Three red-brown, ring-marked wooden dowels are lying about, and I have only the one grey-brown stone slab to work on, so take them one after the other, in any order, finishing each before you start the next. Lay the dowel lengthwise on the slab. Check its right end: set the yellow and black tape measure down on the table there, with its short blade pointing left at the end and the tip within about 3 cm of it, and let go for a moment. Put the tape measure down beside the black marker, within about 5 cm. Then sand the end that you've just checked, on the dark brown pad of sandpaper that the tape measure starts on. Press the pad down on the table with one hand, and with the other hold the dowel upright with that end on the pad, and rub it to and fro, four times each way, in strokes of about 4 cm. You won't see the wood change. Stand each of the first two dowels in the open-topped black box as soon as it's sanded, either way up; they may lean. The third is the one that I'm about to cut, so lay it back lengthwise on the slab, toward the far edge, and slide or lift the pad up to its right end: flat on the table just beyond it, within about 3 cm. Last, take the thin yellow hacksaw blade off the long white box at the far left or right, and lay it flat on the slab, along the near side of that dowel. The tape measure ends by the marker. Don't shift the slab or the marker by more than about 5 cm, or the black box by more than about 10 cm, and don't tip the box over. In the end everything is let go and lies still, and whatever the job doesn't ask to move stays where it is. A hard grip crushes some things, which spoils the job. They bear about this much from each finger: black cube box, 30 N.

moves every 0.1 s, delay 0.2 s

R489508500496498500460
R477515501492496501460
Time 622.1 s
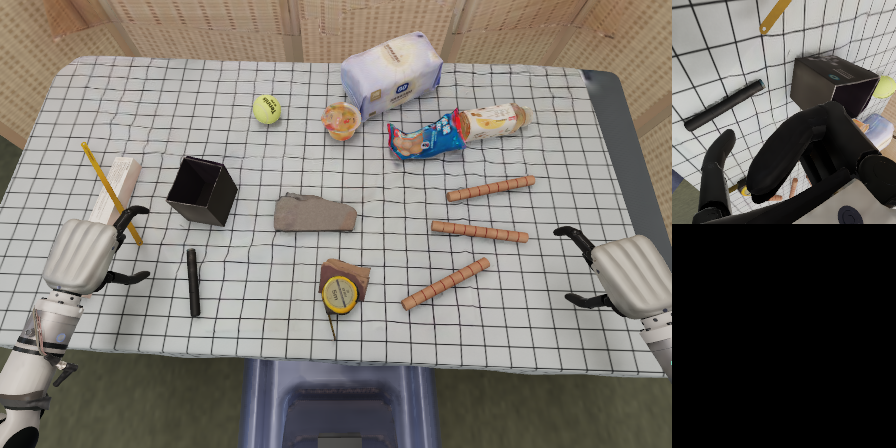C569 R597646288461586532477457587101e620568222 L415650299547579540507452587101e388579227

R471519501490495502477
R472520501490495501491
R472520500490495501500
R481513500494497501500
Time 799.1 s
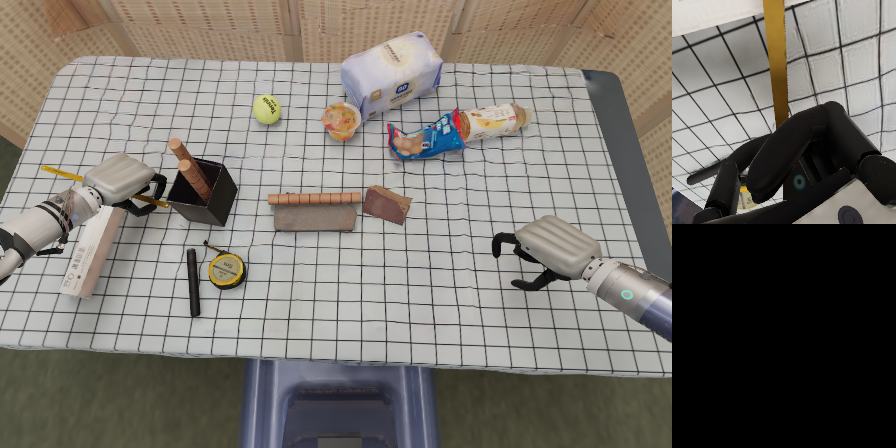C569 R577657290454586478458500591046e607554254 L407670328527596490536500593011e402574258

L498495465
L499495465
L499496479
L511497484500498499500
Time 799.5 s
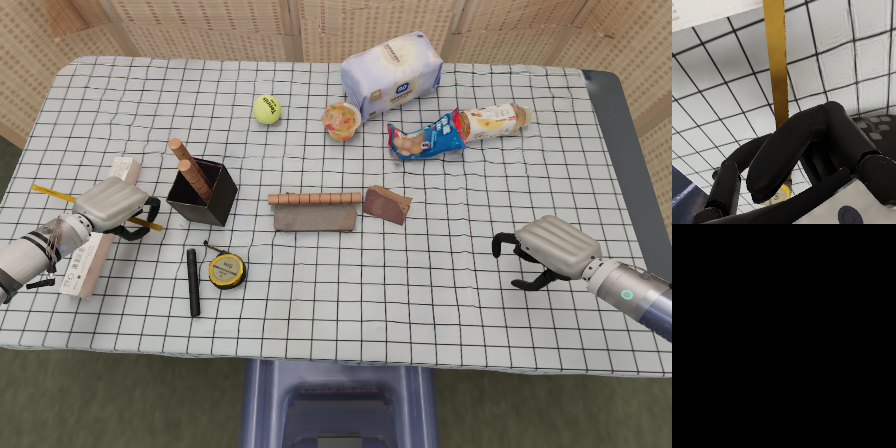C569 R577657290454586478458500591046e607554254 L406669312527596489536500593011e397567254

L523497482500497500500
L530498477499496499500
L517497487499497499500
L520498494499497498500
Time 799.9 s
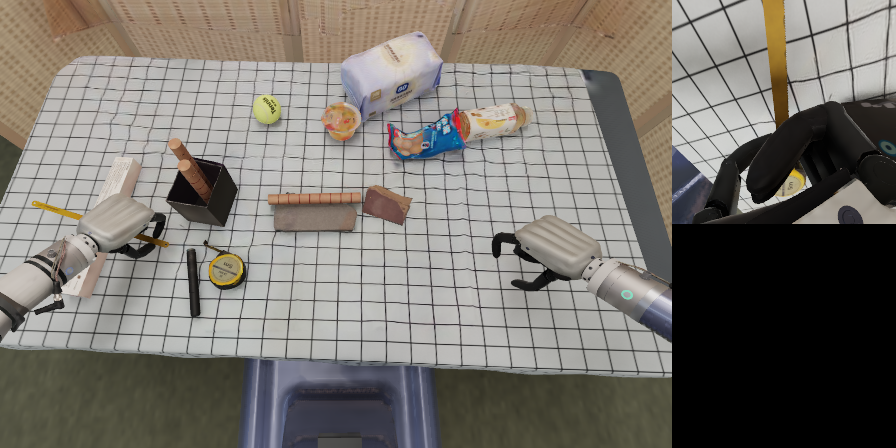C569 R577657290454586478458500591046e607554254 L413669305526596491534500594011e394563251

L527498499500497500500
L539499497500497498500
L526499497500497498500
L527500497499497498500
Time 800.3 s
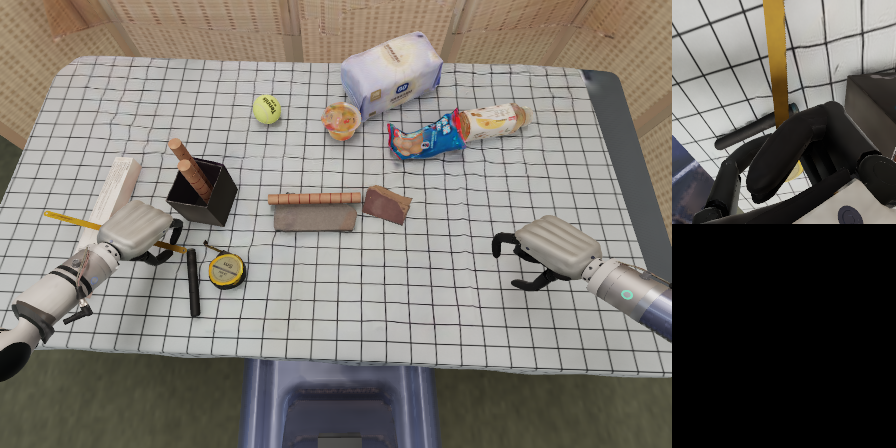C569 R577657290454586478458500591046e607554254 L422668304526596491530500595011e394562251

L531500498500497500500
L541499497500497498500
L528499497499497498500
L527499498499498498500
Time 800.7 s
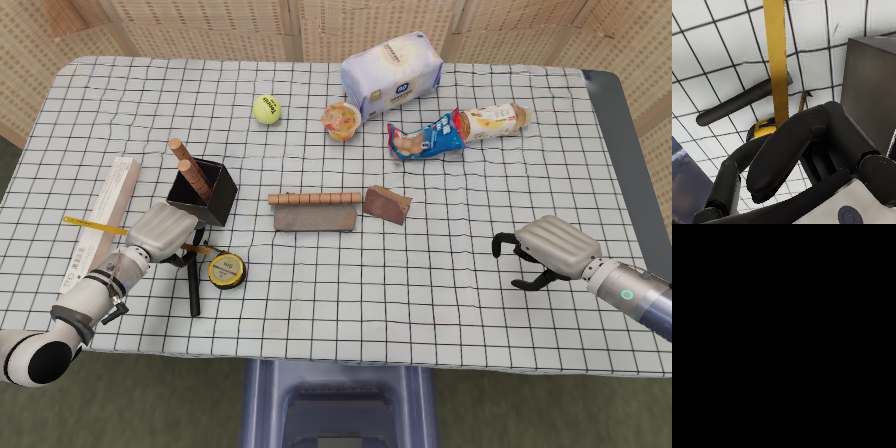C569 R577657290454586478458500591046e607554254 L433668303526596493527500596011e396564254

L531500499500497500500
L540500497500497499500
L528500497500498498500
L527500498500498498500
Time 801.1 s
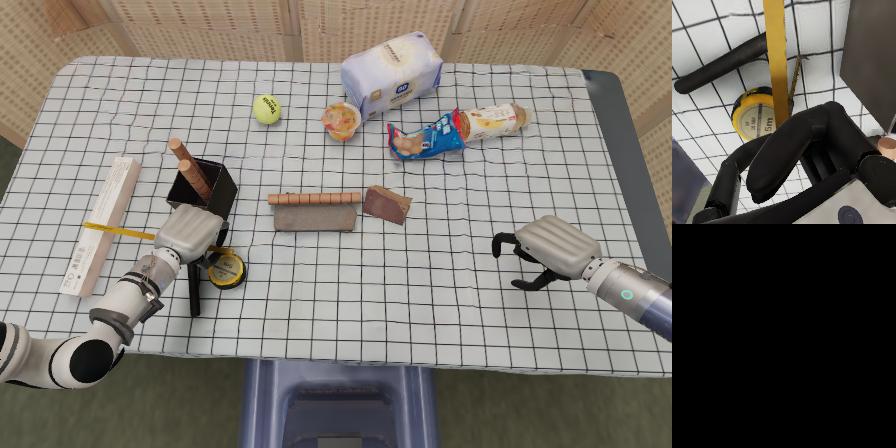C569 R577657290454586478458500591046e607554254 L447668302526596494522500598011e401569258

L531500500500497500500
L542499499499497498500
L528499499
L527500501500498499500
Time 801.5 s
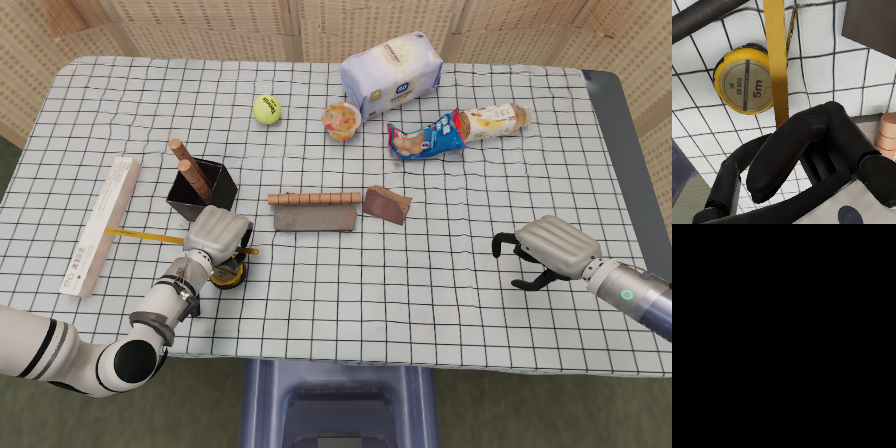C569 R577657290454586478458500591046e607554254 L459668302528596495518500598011e407576263

L530501503500497501500
L540500502500497499500
L526500501
L526501503500498499500
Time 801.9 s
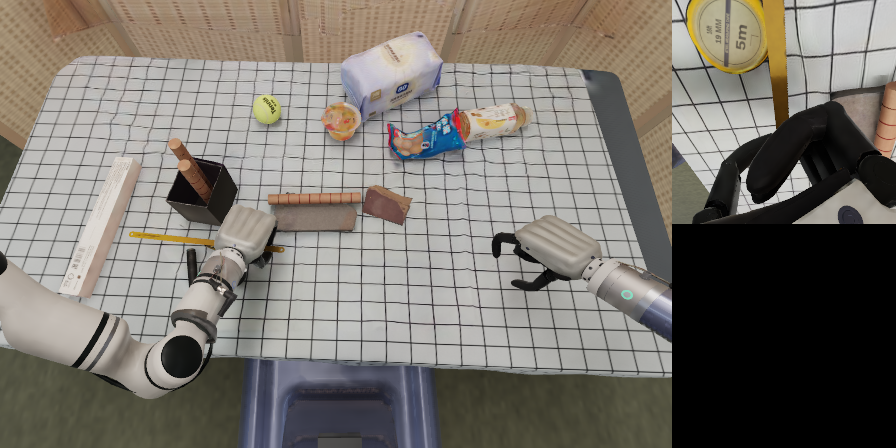C569 R577657290454586478458500591046e607554254 L471668303528596496514500599011e416582267

L530501507
L539500507500498499500
L525501504
L525501505500498500500
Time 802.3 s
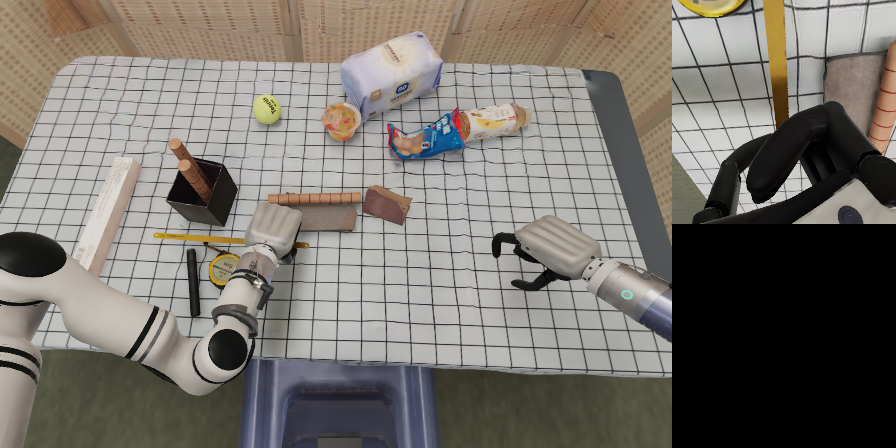C569 R577657290454586478458500591046e607554254 L481669305528596496512500599011e425586269

L529502509500497501500
L537500510500497499500
L524501506
L524501506500498500500
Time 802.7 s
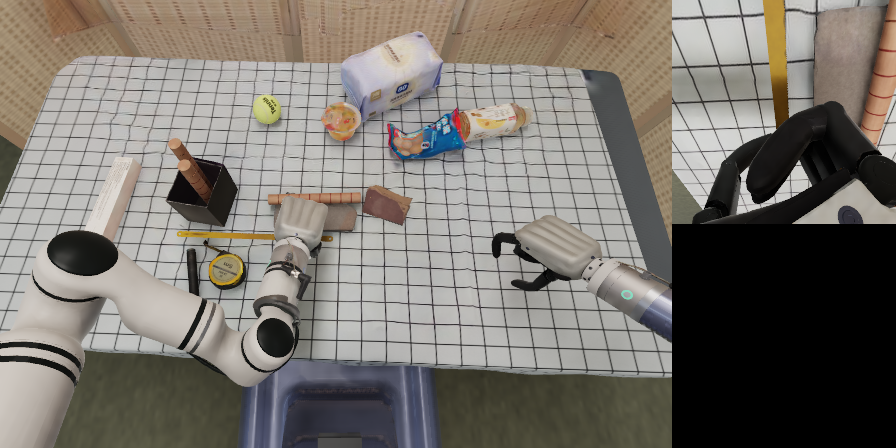C569 R577657290454586478458500591046e607554254 L494669309529596498507500600011e438590271

L529502509500497500500
L537501510500497499500
L524502506
L522503509
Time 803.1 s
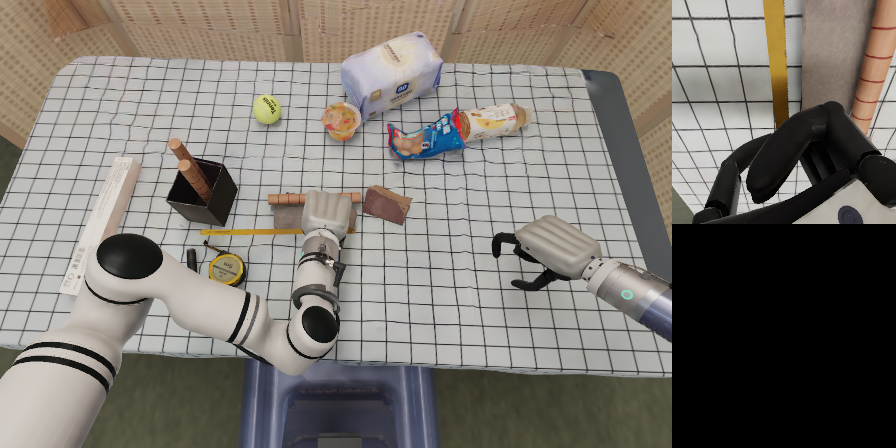C569 R577657290454586478458500591046e607554254 L505669314529596499503500600011e449592270

L525506517500501501500e527493500
L531506520e532492499
L519503511
L513509511500503500500
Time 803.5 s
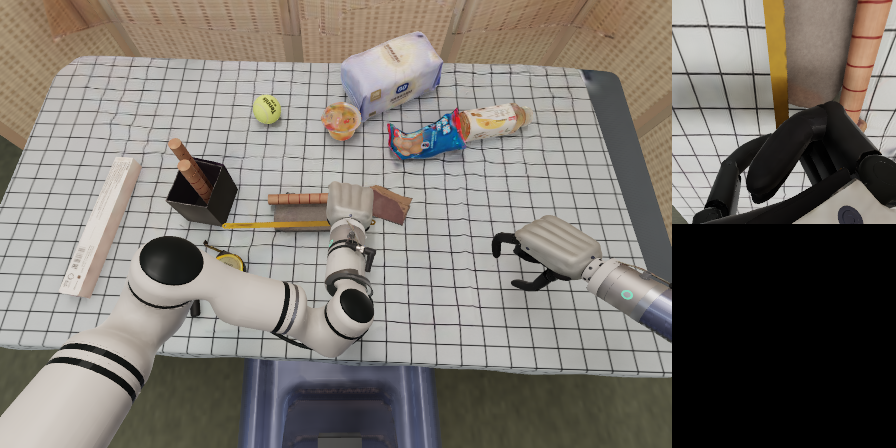C569 R577657290454586478458500591046e607554254 L514671319529596499503500600011e458592270

L512516517500503500500
L508518513
L504518506e514503493
L502515501e512500495
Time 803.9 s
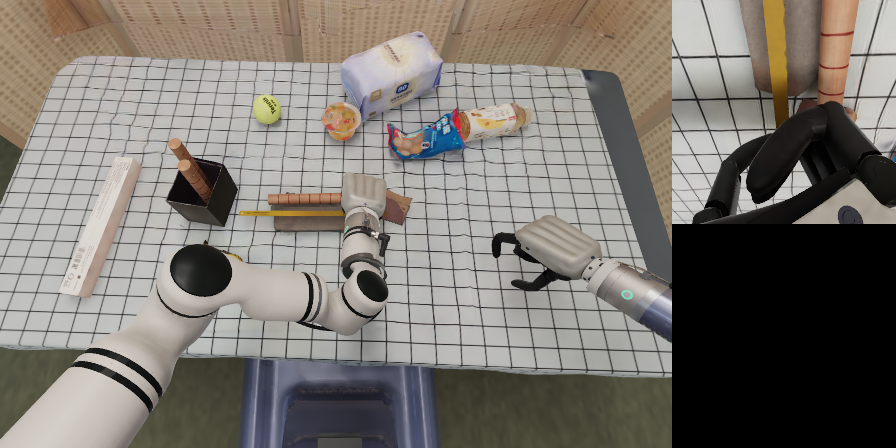C569 R577657290454586478458500591046e607554254 L519676325529596498506500600011e465592268

L501510501
L500506500500501500523
L500502499500501500523
L500500500500500500512
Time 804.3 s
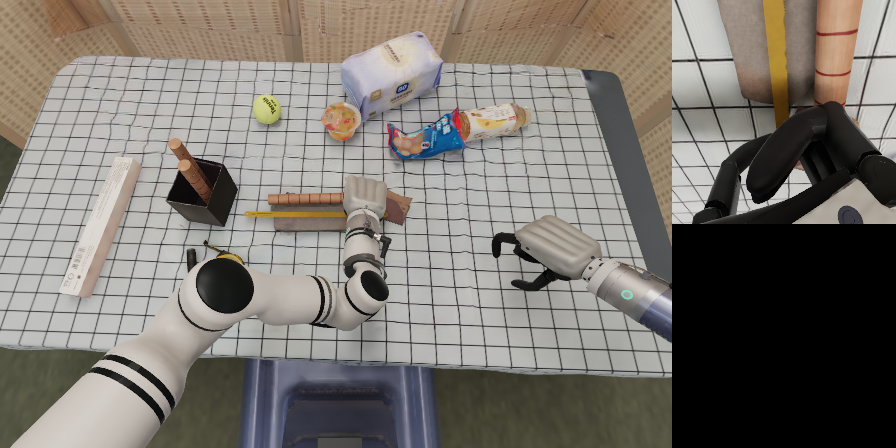C569 R577657290454586478458500591046e607554254 L520681326529596498507500600015e469593266

hold
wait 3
L501488501
L501477500
L495464501501501500500
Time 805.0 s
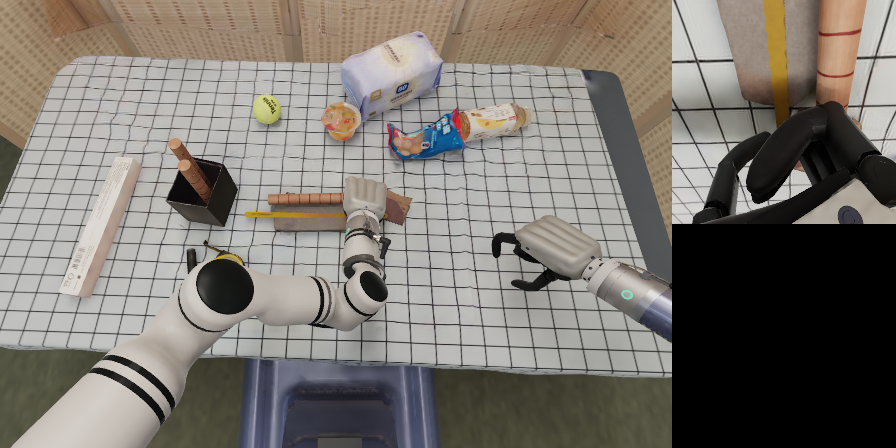C569 R577657290454586478458500591046e607554254 L520680325529596497507501600024e467591267

L488458500500503500500e479465525
L473460499500505500500e465462525
L462465498501507501500
L458469496501507500500
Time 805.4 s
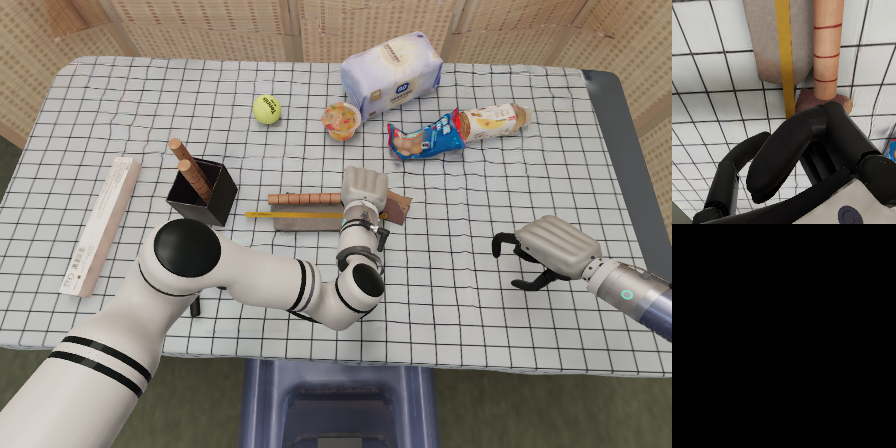C569 R577657290454586478458500591046e607554254 L518667324529596496511501599024e460582273

L460470496501507500500
L466476497501505500500
L473481498501504500500
L486490499
